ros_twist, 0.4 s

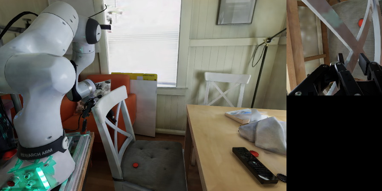R 198 421 -33, 66 -50 -57, -49 29 -82, 33. Camera 233 -433 419, 18 93 -31, 98 -19 -1

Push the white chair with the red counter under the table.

twist: {linear: {x: 0.040, y: -0.022, z: -0.011}, angular: {x: 0.02, y: 0.02, z: 0.00}}
gripper: {position: 0.033}
